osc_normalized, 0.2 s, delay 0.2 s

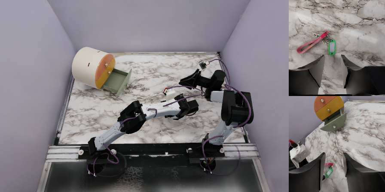R 371 -189 183, 42 91 -1, 77 -36 -52, 43. L 233 -107 63, 61 22 -76, 34 -94 -1, 40. Camera -173 44 954, 50 -1 -87, -2 -100 0

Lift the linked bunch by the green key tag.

[0.000, 0.000, 0.000, 0.000, 0.000, 0.000, 0.02, 0.019, 0.009, -0.073, 0.061, 0.020, -0.042, 0.27]
